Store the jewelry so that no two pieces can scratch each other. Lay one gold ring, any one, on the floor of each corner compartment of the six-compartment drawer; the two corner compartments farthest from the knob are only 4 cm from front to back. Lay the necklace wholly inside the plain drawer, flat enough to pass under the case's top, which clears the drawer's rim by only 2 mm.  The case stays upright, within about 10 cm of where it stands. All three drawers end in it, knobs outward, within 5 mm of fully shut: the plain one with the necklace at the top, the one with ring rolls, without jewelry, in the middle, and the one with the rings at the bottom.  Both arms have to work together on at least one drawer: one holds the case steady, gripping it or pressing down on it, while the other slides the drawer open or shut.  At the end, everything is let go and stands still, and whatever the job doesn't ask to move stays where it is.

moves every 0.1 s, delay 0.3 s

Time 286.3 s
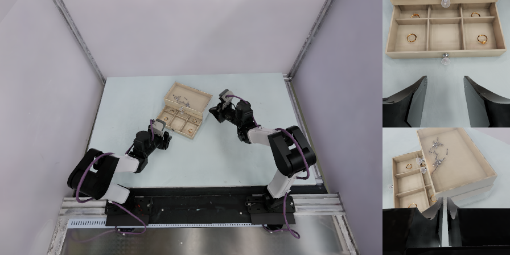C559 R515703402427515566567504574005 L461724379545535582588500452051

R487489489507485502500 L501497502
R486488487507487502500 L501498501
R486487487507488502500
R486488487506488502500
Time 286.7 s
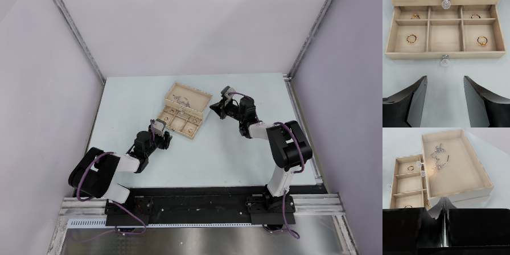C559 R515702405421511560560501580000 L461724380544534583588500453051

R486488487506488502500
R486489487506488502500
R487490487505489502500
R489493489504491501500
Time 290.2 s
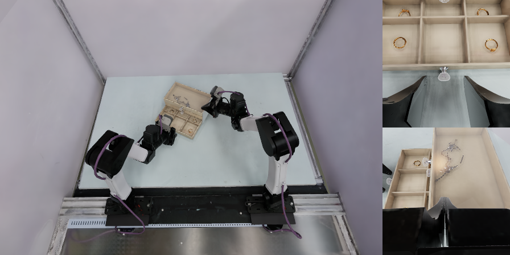C559 R505710409413516546546497589000 L466733388544542580588499452051

R501510497494500498500 L505500515
R501510497495500498500 L506502514
R502510497495500498500 L506505514
R502510497495500498500 L507506515498499501500
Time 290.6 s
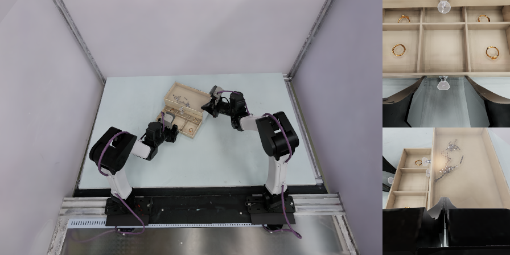C559 R505710410412517545545497589000 L469733393544541580588500452051

R502510497496500499500 L507506516497499501500
R502510497496500499500 L507506516497499501500
R502509497496500499500 L507507515497499501500
R502509497497500499500 L507509514497499501500
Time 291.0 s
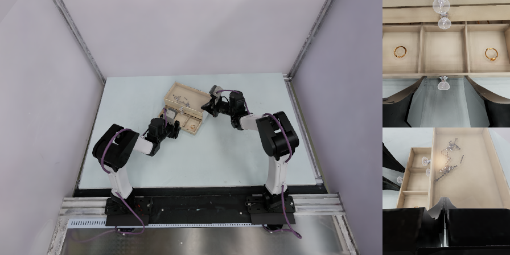C559 R504710410412518545545497589000 L471732398544540580588500452051

R502508497 L507510513497499502500
R502508498 L507509514497499501500
R502508498 L507508514497499501500
R501508498 L506507514497499501500
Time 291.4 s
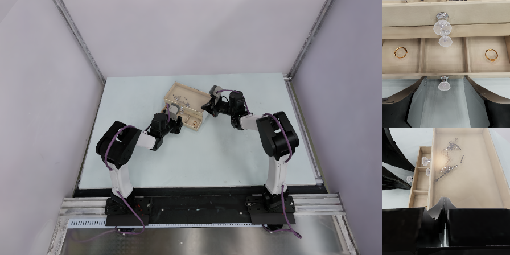C559 R504710410412518545545497589000 L474732403544540580588500452051

R501508497 L506508514497499501500
R501508497 L507508513497499501500
R501507497 L507509514497499501500
R501507497 L506510512497499501500
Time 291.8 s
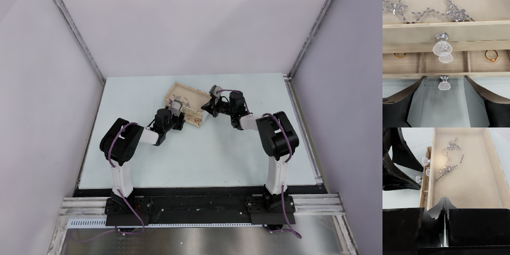C559 R504710410412518545545497589000 L477731408544541580588500452051

R501507497 L505511511497499501500
R501508497 L505512510
R501507497 L505512509
R501507497 L503511506
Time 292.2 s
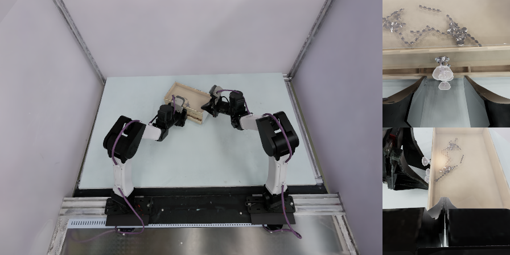C559 R504710410412518545545497589000 L480731413544541580588500452051

R501507497 L501508504
R501507497 L501504503
R501507497 L501503503
R500496498500500503500 L492499486
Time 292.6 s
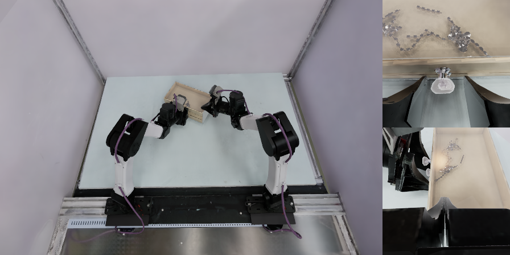C559 R504710410412518545545497589000 L481734415543544579588500452051

R499485498503500506500 L483496470499499500500
R499474498505500509514 L478479460502499498494
R497464498507499511505 L476456459507498496494
R496460499508499511521 L482439471512498494491
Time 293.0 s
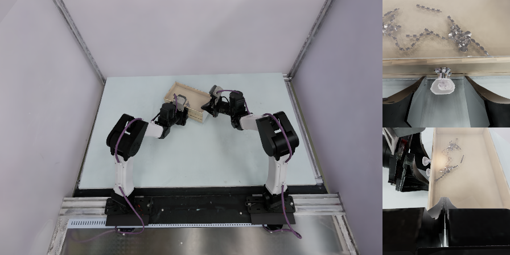C559 R505710410412517545545497589000 L480734414543545578588500452051

R496456500509499510514 L484440477513498493495
R496455502511499508528 L487460482509498495495
R497453504512499508515 L488481484504498497500
R497453506513500507515 L491497488
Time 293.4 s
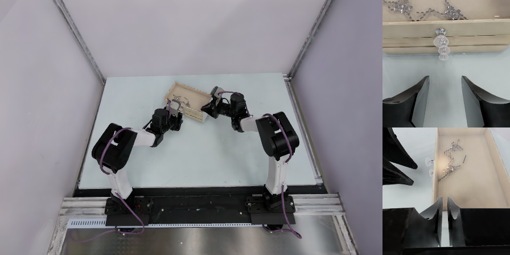C559 R504710408412515545545501589020 L474720403544537582588501452042

R497452507513500507506 L492504491
R497452507513500507500 L492505493
R497452507514500507500 L493505493
R497452507514500507500 L493505493
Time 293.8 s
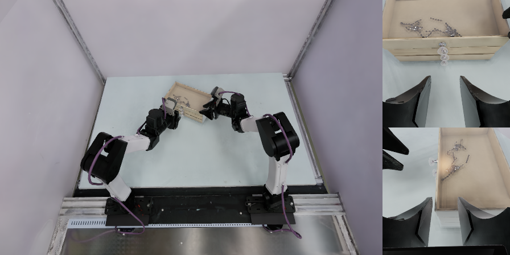C559 R504710407411515544545502589037 L473714400545532583588501452040

R497453507514500507500 L495503494
R497452507514500507500 L497500498
R497453508514500507500 L499497501
R498455508514500506500 L500498501
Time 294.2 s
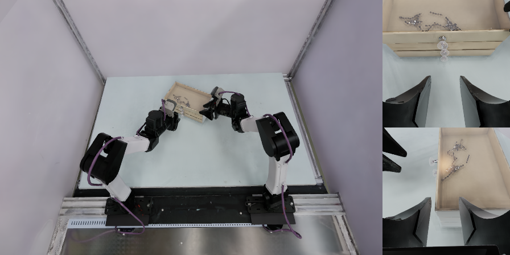C559 R504710407411515544545502589039 L472715398544534583588500453040

R498462508514500505500
R498470508512500504500
R498478508510500503500
R498484507508500503500
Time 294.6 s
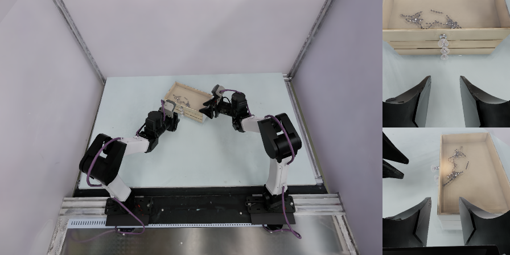C559 R504704407411512544545502589039 L472715398544534583588500453040

R499489505506500502500
R500496503503500501500
hold
R501504501
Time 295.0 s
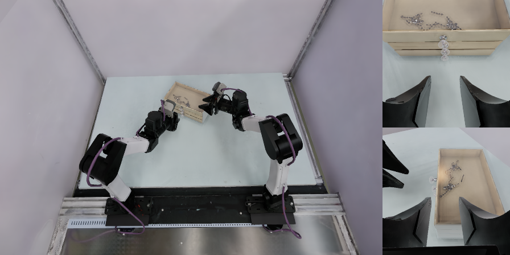C559 R504698408411505545545496589039 L472715398544533584588500453040

R500506500
R500506500
R500506499
R500505499
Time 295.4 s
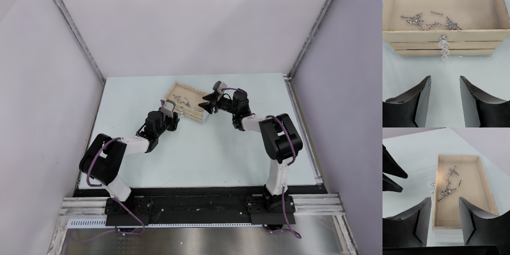C559 R504696409411503545545494589039 L472715398544533584588500453040

R500505499
R500505499
R500505499
R501513500497501499478
R502520501495501498478
R503527502494502498472
R504531502493502498487
R504530502493502497487 L504501508
R504528501493502496500 L508502517
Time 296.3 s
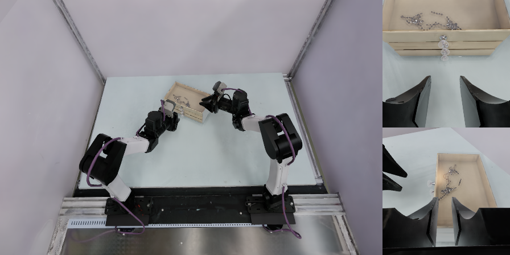C559 R504698409411504545545495589016 L472715398544533584588500453040

R504524499494502494500 L512502525501500500508
R504523499494502493500 L516500532501500499508
R504523499495502491500 L516498533502500499509
R504522500495502490500 L516495532502500498500
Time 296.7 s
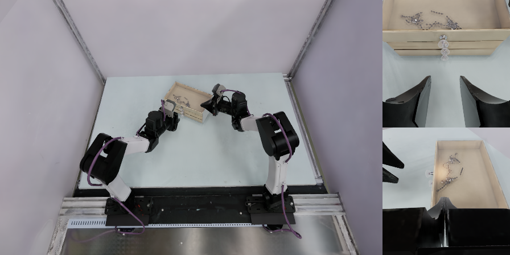C559 R504705410411508545546499589000 L473716399544534583588500453041

R503516501497502492500 L515496529
R502511501498501494500 L514498526
R502511499498501495500 L512500521
R502511498498501496500 L510501518501500499500
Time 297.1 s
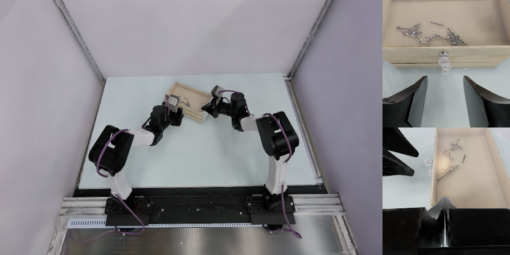C559 R505710409412516545546501589000 L476717407544533583589500453050

R502511498498501496500 L508501515
R501511498498502496500 L508500514
R502511498498502497500 L508498514
R502511498497502497500 L508497515
